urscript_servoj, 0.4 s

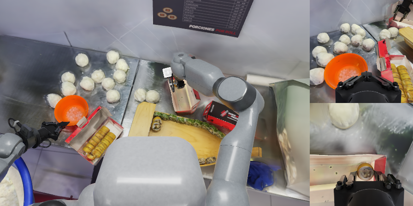R joints 32 71 -105 59 37 -19 -41, 675 -156 34, 27 -2 -96, 94 23 26, 46. L joints 144 -12 -86 -112 -59 13 21, 409 345 146, 61 -46 -64, -60 -80 0, 0. Camera -22 -46 1253, 43 1 -90, 0 -100 -1
servoj([0.5668, 1.2412, -1.8396, 1.0324, 0.6439, -0.3334, -0.7176]) # right
rq_move(124) # right
servoj([2.5125, -0.2107, -1.5035, -1.9541, -1.0260, 0.2276, 0.3717]) # left
rq_move(255) # left

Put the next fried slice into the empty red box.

servoj([0.5935, 1.2299, -1.8406, 1.0632, 0.6459, -0.3436, -0.7254]) # right
rq_move(121) # right
